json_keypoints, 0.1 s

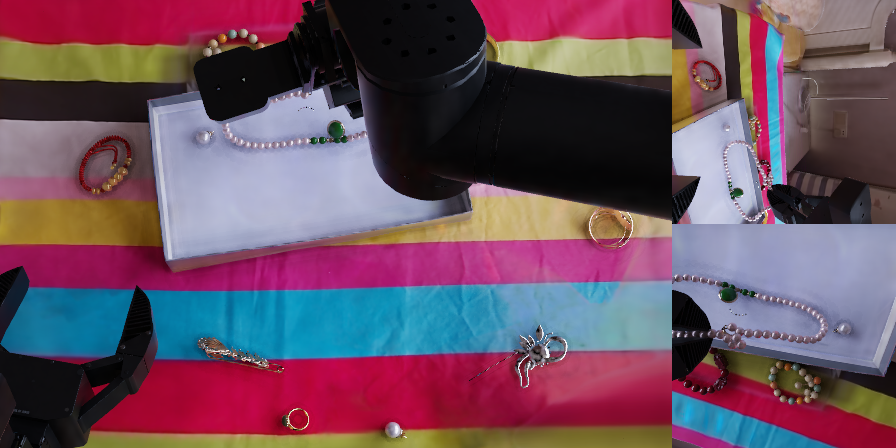R 563 9 95, 34 10 -94, 88 32 35, 4. L 362 215 138, 94 -18 -29, -19 -98 2, 94. Camera 145 7 851, 34 0 -94, -1 -100 -1
{"right": {"points": [523.0, -2.4, 207.4, 553.0, 5.2, 90.9, 574.0, 12.8, 99.3]}, "left": {"points": [249.1, 236.8, 172.7, 351.1, 158.6, 138.8, 372.4, 271.0, 136.9]}}

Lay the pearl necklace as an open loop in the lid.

{"right": {"points": [529.3, -8.0, 186.8, 560.8, -2.6, 70.7, 578.5, 3.7, 77.5]}}
